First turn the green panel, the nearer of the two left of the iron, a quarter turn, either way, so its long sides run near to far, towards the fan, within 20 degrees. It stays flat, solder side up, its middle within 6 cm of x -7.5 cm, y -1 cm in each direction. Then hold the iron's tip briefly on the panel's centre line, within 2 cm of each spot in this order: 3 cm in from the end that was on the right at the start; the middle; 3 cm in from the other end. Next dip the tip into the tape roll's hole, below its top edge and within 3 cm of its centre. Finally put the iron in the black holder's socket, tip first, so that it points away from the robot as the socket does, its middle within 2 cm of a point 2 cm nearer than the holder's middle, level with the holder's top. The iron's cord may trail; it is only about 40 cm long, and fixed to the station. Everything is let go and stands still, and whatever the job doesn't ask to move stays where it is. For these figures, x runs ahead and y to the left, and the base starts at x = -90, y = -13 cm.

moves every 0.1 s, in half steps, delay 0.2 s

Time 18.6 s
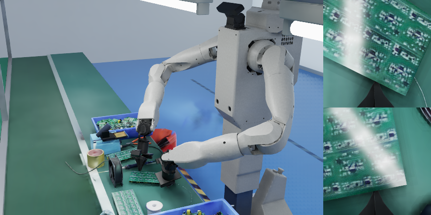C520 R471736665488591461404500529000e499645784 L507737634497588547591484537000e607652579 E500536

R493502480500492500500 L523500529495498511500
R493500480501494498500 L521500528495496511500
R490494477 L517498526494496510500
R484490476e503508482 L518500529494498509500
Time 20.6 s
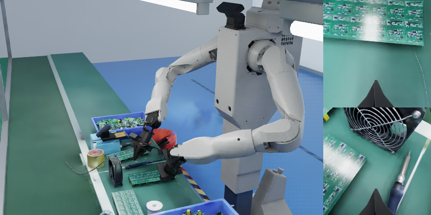C520 R465721670454576454424493565000e509653799 L502720625477581554592500539000e617647574 E500536

R514498519490520504500 L490482477
R511496520491522507500 L490482483501498503500
R512498518491518505500e534530512 L490484487
R511502509495510502500e529524508 L495488491
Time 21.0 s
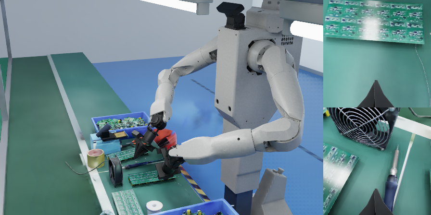C520 R466720673443569456436495576000e514657801 L501717622477580556592500538000e617646574 E500536

R513504510495510502500 L497492492
R514502512494514504500 L499492493
R508492512491516505500 L499492493
R510496508494512504500 L498492495
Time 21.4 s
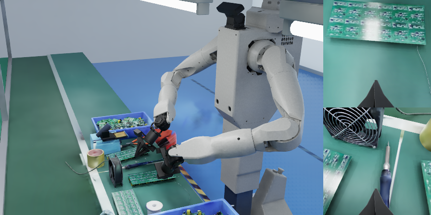C520 R466720677436566460444496583000e518661803 L500717621476579556592500539000e617646573 E500536

R509500506495508502500e527522502 L498492495
R506498502e521516502 L499494497
R511504500 L498496499
R513506499
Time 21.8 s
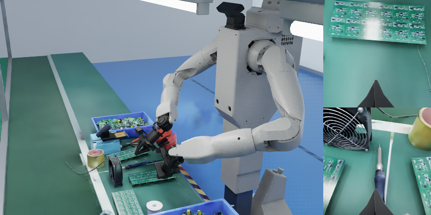C520 R466718679430562463452498587000e521663804 L500716621476579556592500539000e617646573 E500536

R505498498
hold
hold
hold
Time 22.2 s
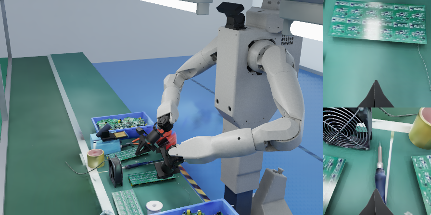C520 R467719679431562463451498587000e522664805 L500716620476579556592500539000e617645573 E500536

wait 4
R498502499500500500540 L501498498503500499540
R496506500500500500540 L503498499503500499540
R493514501502502501540 L500498500500500500540
R488522502502502501529 L499496502500502500540
R484530502500502500516e519520490 L502498501500502500540
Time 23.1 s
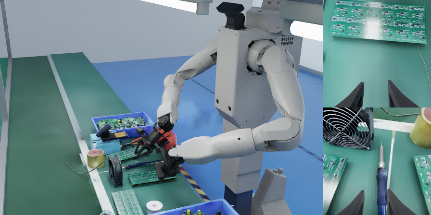C520 R467719679431562462451499587036e523665804 L500716620476579557592500539037e617645573 E500536

R484534502500500500507e523522492 L500498500500500500532
R492540503 L500498500500500500515
R497540503
R493530501
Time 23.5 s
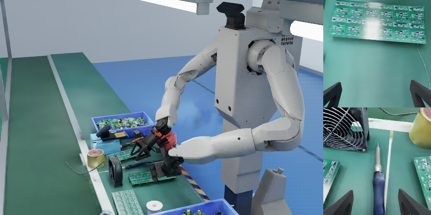C520 R464724679430561463453499588057e525668802 L500716620476579557592500539088e617645573 E500536

R491524501e517516490
R494514500e518516492
R503518499
R504522500
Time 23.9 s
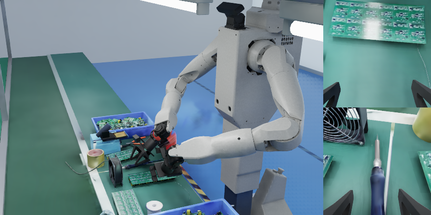C520 R463729679430561463452499588057e527670801 L500716620476579557592500539090e617645573 E500536

R497518501
R496514500
R497514501e516514492
R498512499e520516493
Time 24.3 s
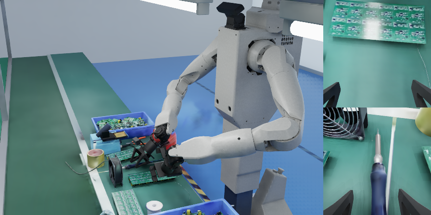C520 R463733679431562463452499588057e529672800 L500716620476579557592500539090e617645573 E500536

R504514500
R506514500
R499504502
R497500503
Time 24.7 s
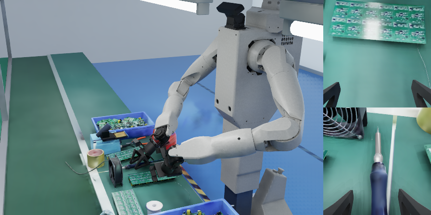C520 R462735678430562463453499588057e531674799 L500716620476579557592500539090e617645573 E500536

hold
hold
R497500501500502500460
R497498501500502500460
R500498500500500500460
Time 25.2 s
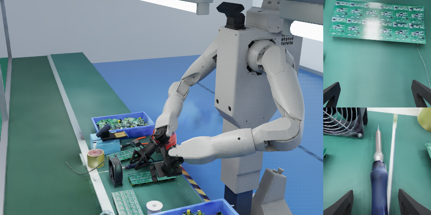C520 R462735678430562463452499588051e531674799 L500716620476579557592500539090e617645573 E500536

R503498499500500500477
R500498500500500500481
R500498500500500500481
R500498500500500500481
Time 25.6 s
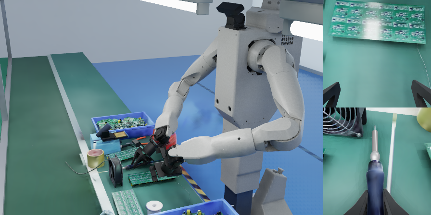C520 R462736679430562463453499588020e531674799 L500716620476579557592500539090e617645573 E500536

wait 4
R502494501
R502492501
R511484509503498499490
R519476516
R532466522507492499490e516494535
R534466538513490499490e519490544
R534470538516486502490
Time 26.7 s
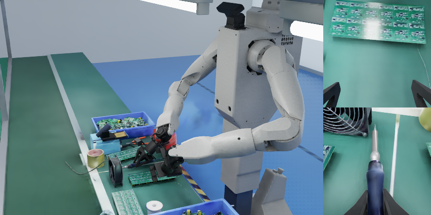C520 R466733679432563462451498587020e532674801 L500716620476579557592500539090e617645573 E500536

R531476530519480506490
R511476520521478511490
R497472512521476513490e489480517
R485466505520474515490e487480512
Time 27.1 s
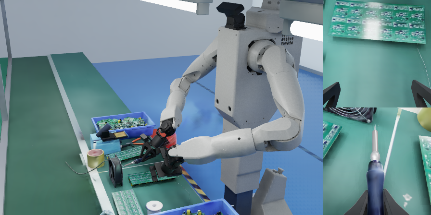C520 R473730685435567463441487580020e533671808 L500716620476579557592500539090e617645573 E500536

R490470504521474513490
R493476506523474512490
R488468504523476514490
R481460499521476517490
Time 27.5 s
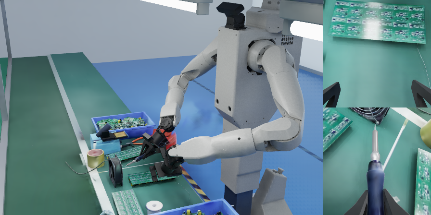C520 R474726686437568462429470564020e529667811 L500716620476579557592500539090e617645573 E500536

R482458497519474516490
R484462498520474515490
R484462498522476515490
R480464496521476517490
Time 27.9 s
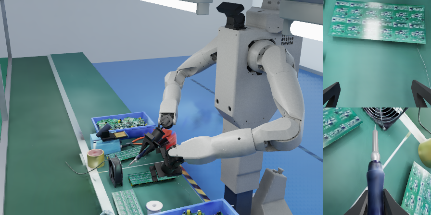C520 R473722685439569460422455543020e523661811 L500716620476579557592500539090e617645573 E500536

R481466492517474518490e454444496
R480472496514476523490e456444497
R476476496513476527490
R474476494511476526490
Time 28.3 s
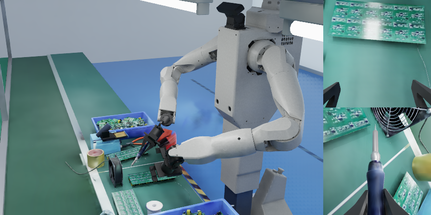C520 R472719685439568459421443521020e516653811 L500716620476579557592500539090e617645573 E500536

R477478493512476524490
R479480494512476524490
R479482494511476526490
R478480491511476526490e495486502
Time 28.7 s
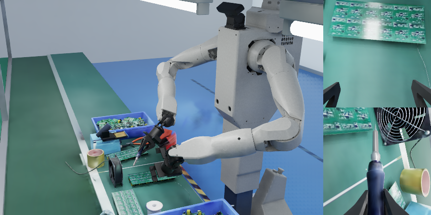C520 R471718683437562454430429501020e510646810 L500716620476579557592500539090e617645573 E500536

R479480489512476524490e500494504
R482482491510476523490
R493496495512476522490
R488490493512476522490e498492504
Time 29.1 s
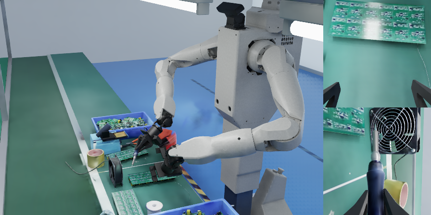C520 R468714681435554446445418483020e508643810 L500716620476579557592500539090e617645573 E500536

R476472484511476526490e503498503
R483474484509476525490
R497496492513476521490
R492490488512476522490e500496500
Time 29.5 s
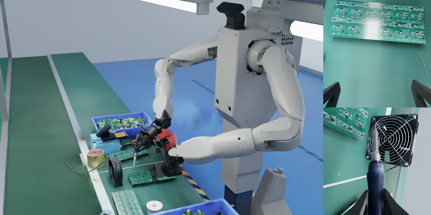C520 R466713678437549440462413469020e507642810 L500716620476579557592500539090e617645573 E500536

R483472478511476526490e504502502
R489478480507478525490
R502502490510480517490
R499508493508486512490
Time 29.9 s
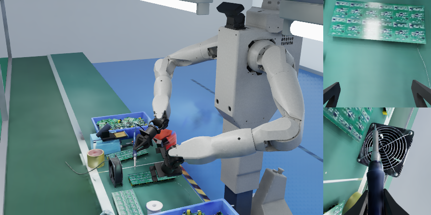C520 R465711675441544433485412455020e507641810 L500716620476579557592500539090e617645573 E500536

R491500490504492510490e518526503
R490490487500496506490e527536507
R498502495e529538508
R516532509
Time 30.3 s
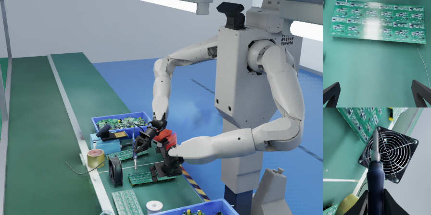C520 R464711674443543430497414450020e507641810 L500716620476579557592500539090e617645573 E500536

R513528510
hold
R493486495
R493486497
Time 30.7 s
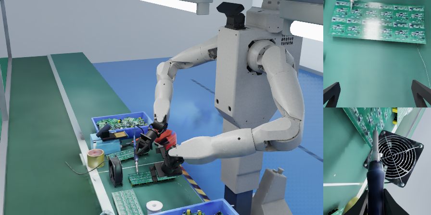C520 R466717675444545431495415448020e511647811 L500716620476579557592500539090e617645573 E500536

R494490498
R496492498
R496494498
R498494499
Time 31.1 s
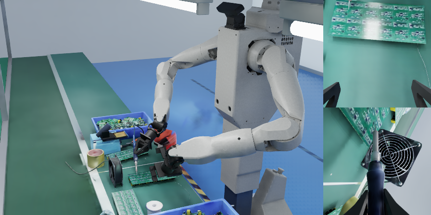C520 R466716675444545430496414449020e510646811 L500716620476579557592500539090e617645573 E500536

R500496500
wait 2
R502498496
R500498494
R503498486501500503490
R505500483e513524490
R507508483e517530490
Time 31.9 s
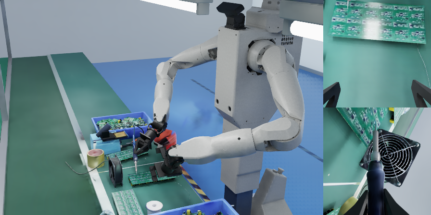C520 R465715674444544430496414449020e510647810 L500716620476579557592500539090e617645573 E500536

R510520487
R517540500
R513530501
R504514500
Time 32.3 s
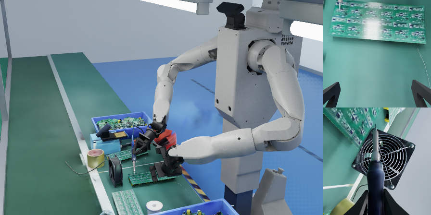C520 R464715670442542430498414449020e512650808 L500716620476579557592500539090e617645573 E500536

R504510500e511512500
R504508502e511510500
R506508502
R509512504
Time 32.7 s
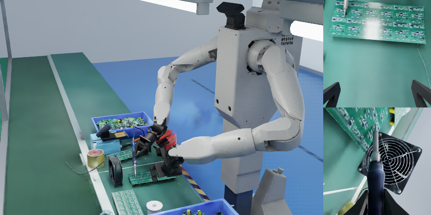C520 R464717670442542430498414449020e513652807 L500716620476579557592500539090e617645573 E500536

R507508503
R506504502
R504502502
R504496502
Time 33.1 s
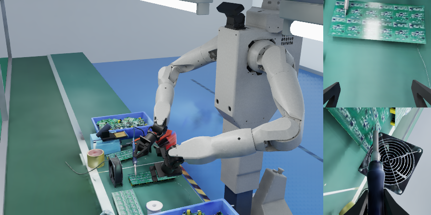C520 R465718670443543430498414449020e513653807 L500716620476579557592500539090e617645573 E500536

R502490501
R503478503
R507468503
R526466506
R533468515
R551480523
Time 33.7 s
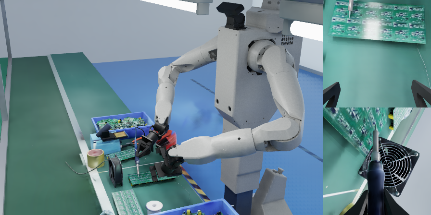C520 R469716670444544430497414448020e513652808 L500716620476579557592500539090e617645573 E500536

R566490525
R549496518e525510523
R543506517e527516520
R544512518
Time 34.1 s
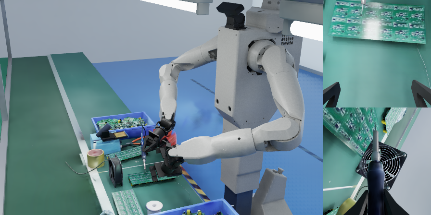C520 R478712672444543429498414449020e515651813 L500716620476579557592500539090e617645573 E500536

R534524516
R519520508
R505518504
R497516503
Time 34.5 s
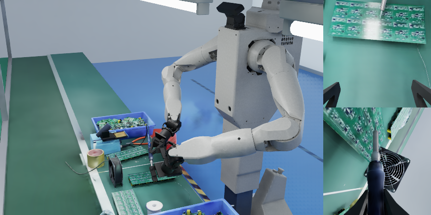C520 R485715675444544430497414449020e519654815 L500716620476579557592500539090e617645573 E500536

R495510502e513512499
R500506500e513512499
R504506502
R506504500
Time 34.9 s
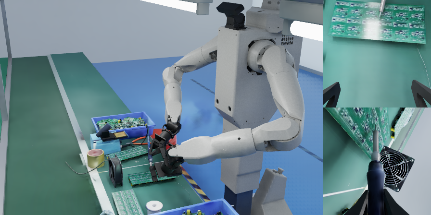C520 R484718676443543430498414449020e520655816 L500716620476579557592500539090e617645573 E500536

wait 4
R502494501
R500488500
R502478501
R504470502
R519466506
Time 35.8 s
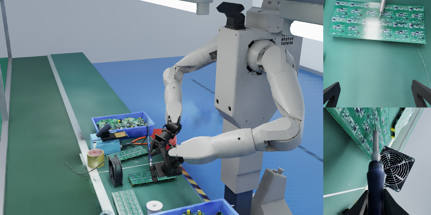C520 R485718676443543430497414449020e521656816 L500716620476579557592500539090e617645573 E500536

R527466513
R546476521e524500527
R557488523e532508528
R552498521
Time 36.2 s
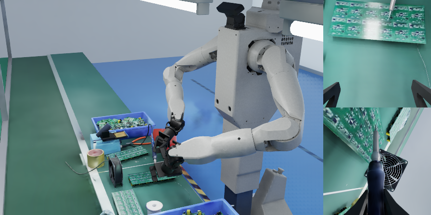C520 R490713676444544430498414449020e522655818 L500716620476579557592500539090e617645573 E500536

R548510520
R533504515
R525498512e525510512
R515496506e526512511
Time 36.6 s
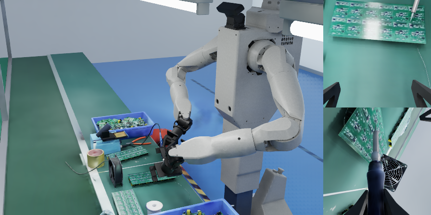C520 R501714680445545430497415448020e527656822 L500716620476579557592500539090e617645573 E500536

R516510509
R514518508
R507514505
R501504503
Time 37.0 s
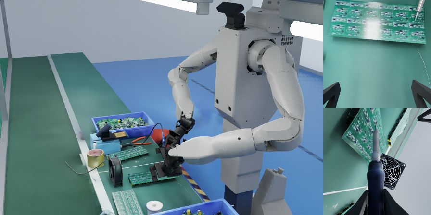C520 R504714681444544430497414449020e530658823 L500716620476579557592500539090e617645573 E500536

R497504503e518512503
R496506500e523514503
R501516503
R508518501
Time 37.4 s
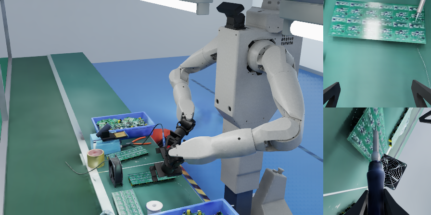C520 R503715682443543430498414449020e532659824 L500716620476579557592500539090e617645573 E500536

R502508501
hold
Re510504502
Re508504501
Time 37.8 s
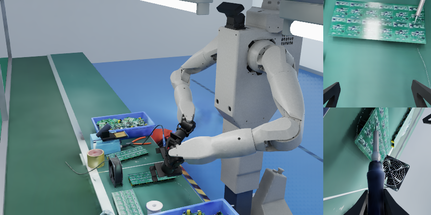C520 R504718682443543430498414449020e534661824 L500716620476579557592500539090e617645573 E500536

hold
hold
hold
hold
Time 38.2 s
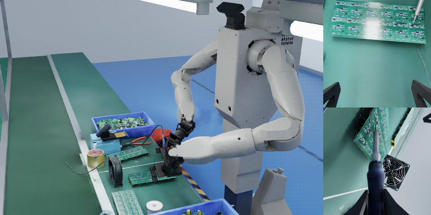C520 R504718682443543430498414449020e535662824 L500716620476579557592500539090e617645573 E500536

hold
R500492500
R498486499
R494470500500502500490
R488458502
R474446511499508502490e504490512
R455444520500514504490e507490516
R443456533504520506490
R449474540506522502490
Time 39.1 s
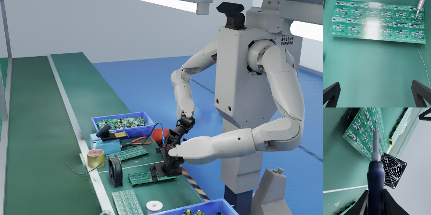C520 R503713682443545431495415448019e534661824 L500716620476579557592500539090e617645573 E500536

R458478528503516503490
R450472527502516505490e514502508
R441470534505522504490e517506505
R456476528503518503490
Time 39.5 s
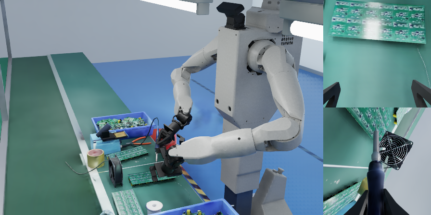C520 R492708689432546442490417446019e534659826 L500716620476579557592500539090e617645573 E500536

R468488526504516500490
R450480533504522502490
R450474527502518505490e517514496
R443466522501518507490e521522491
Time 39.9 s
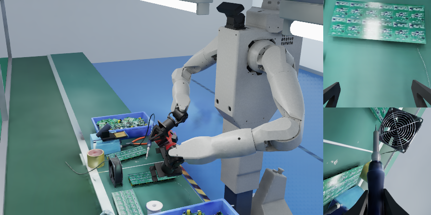C520 R483705695425548454482419444019e536660826 L500716620476579557592500539090e617645573 E500536

R442476530505522504490
R470500520504516500490
R455482520503516503490e513522484
R436470525504522506490e516528476
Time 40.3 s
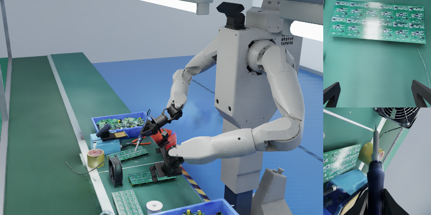C520 R472701701418546466477420445019e537663825 L500716620476579557592500539090e617645573 E500536

R449474518502518505490
R463494515503516499490
R443480522503522503490e509528467
R445472519501518507490e521536465
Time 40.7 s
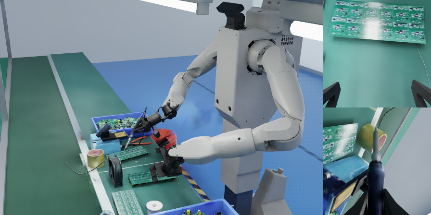C520 R462698706414546478472421445019e539667821 L500716620476579557592500539090e617645573 E500536

R446478504502516505490
R452498500507520499490
R459492500504514502490e512534449
R446468489501512507490e519542438
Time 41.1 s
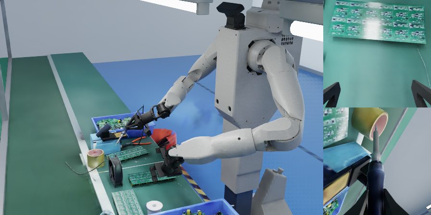C520 R452694709410543490468421448019e540671816 L500716620476579557592500539090e617645573 E500536

R453480487502512505490
R470512479503512497490
R479500489502506501490e514526454
R471478492500506504490e520528452
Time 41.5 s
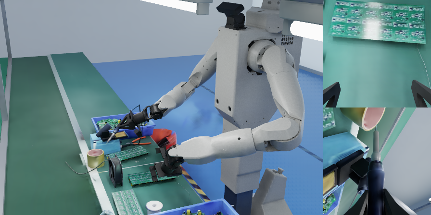C520 R443695709410543503462424448019e540678804 L500716620476579557592500539090e617645573 E500536

R473484493500508504490
R486504486503506499490
R483498489
R478484495501504503490e513516462
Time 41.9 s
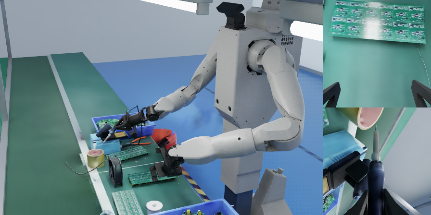C520 R438695708410543508460424448019e542682796 L500716620476579557592500539090e617645573 E500536

R477478497500504504490e520520463
R489490491498504504490
R495504485500502500490
R488500497
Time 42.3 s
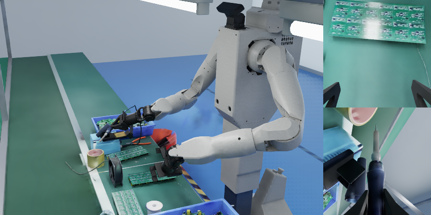C520 R434692707410541511459424449019e543685790 L500716620476579557592500539090e617645573 E500536

R488490504e508506481
R490484503e508504486
R496488498
R502494496
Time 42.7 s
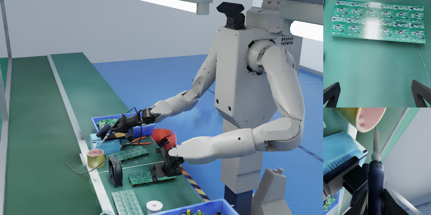C520 R433695707410542513457425449019e544686787 L500716620476579557592500539090e617645573 E500536

R497492501
R497492503
R497494501
R500494500
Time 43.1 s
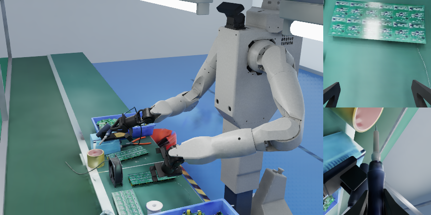C520 R433695706410542513458425449019e544686786 L500716620476579557592500539090e617645573 E500536

R500496500
R500496500
hold
hold
